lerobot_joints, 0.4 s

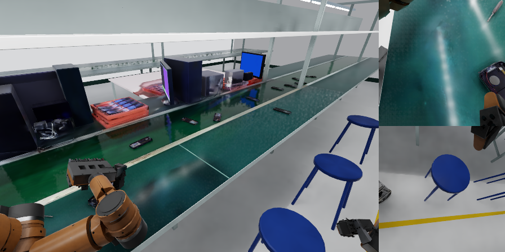R joints 81 -102 59 86 -109 -113 -69, 445 -555 29, 56 -1 -83, 2 100 0, 150, tips -94 -46 167, -184 -207 116, -161 -231 111, -38 -91 42, -19 -109 35. L joints -121 -90 -49 90 -119 113 -54, 586 357 48, -14 9 -99, 28 96 5, 78, tips -94 68 154, -124 150 153, -98 168 152, -37 90 43, -18 109 35. Torso joints 375. Base. Camera 86 0 600, 89 0 -47, 0 -100 -1
{"right_j1.pos": 81.4, "right_j2.pos": -101.5, "right_j3.pos": 59.1, "right_j4.pos": 86.1, "right_j5.pos": -108.6, "right_j6.pos": -113.2, "right_j7.pos": -69.0, "right_grip.pos": 100, "right_thumb_x.pos": -93.9, "right_thumb_y.pos": -46.1, "right_thumb_z.pos": 167.0, "right_index_x.pos": -183.7, "right_index_y.pos": -206.6, "right_index_z.pos": 115.6, "right_middle_x.pos": -160.7, "right_middle_y.pos": -231.2, "right_middle_z.pos": 111.1, "right_ring_x.pos": -37.5, "right_ring_y.pos": -90.7, "right_ring_z.pos": 42.4, "right_little_x.pos": -18.7, "right_little_y.pos": -109.0, "right_little_z.pos": 35.1, "left_j1.pos": -120.5, "left_j2.pos": -90.1, "left_j3.pos": -48.9, "left_j4.pos": 89.5, "left_j5.pos": -118.6, "left_j6.pos": 112.5, "left_j7.pos": -54.0, "left_grip.pos": 51, "left_thumb_x.pos": -94.0, "left_thumb_y.pos": 68.3, "left_thumb_z.pos": 153.8, "left_index_x.pos": -123.6, "left_index_y.pos": 150.0, "left_index_z.pos": 152.9, "left_middle_x.pos": -97.5, "left_middle_y.pos": 167.9, "left_middle_z.pos": 152.4, "left_ring_x.pos": -36.9, "left_ring_y.pos": 90.5, "left_ring_z.pos": 42.5, "left_little_x.pos": -18.4, "left_little_y.pos": 109.0, "left_little_z.pos": 34.7, "t1.pos": 375.1, "forward.pos": 0.0, "left.pos": 0.0, "turn_left.pos": 0.0}

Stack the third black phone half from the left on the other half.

{"right_j1.pos": 81.4, "right_j2.pos": -101.5, "right_j3.pos": 59.1, "right_j4.pos": 86.1, "right_j5.pos": -108.5, "right_j6.pos": -113.2, "right_j7.pos": -69.0, "right_grip.pos": 100, "right_thumb_x.pos": -93.9, "right_thumb_y.pos": -45.7, "right_thumb_z.pos": 167.1, "right_index_x.pos": -183.5, "right_index_y.pos": -206.5, "right_index_z.pos": 115.8, "right_middle_x.pos": -160.2, "right_middle_y.pos": -230.7, "right_middle_z.pos": 111.8, "right_ring_x.pos": -37.6, "right_ring_y.pos": -90.7, "right_ring_z.pos": 42.3, "right_little_x.pos": -19.0, "right_little_y.pos": -109.1, "right_little_z.pos": 34.7, "left_j1.pos": -122.6, "left_j2.pos": -90.2, "left_j3.pos": -49.4, "left_j4.pos": 91.3, "left_j5.pos": -118.6, "left_j6.pos": 113.7, "left_j7.pos": -50.5, "left_grip.pos": 51, "left_thumb_x.pos": -93.8, "left_thumb_y.pos": 68.4, "left_thumb_z.pos": 153.7, "left_index_x.pos": -123.6, "left_index_y.pos": 150.0, "left_index_z.pos": 152.9, "left_middle_x.pos": -98.0, "left_middle_y.pos": 168.5, "left_middle_z.pos": 152.3, "left_ring_x.pos": -36.7, "left_ring_y.pos": 90.5, "left_ring_z.pos": 43.1, "left_little_x.pos": -18.2, "left_little_y.pos": 109.0, "left_little_z.pos": 35.3, "t1.pos": 375.1, "forward.pos": 0.0, "left.pos": 0.0, "turn_left.pos": 0.0}
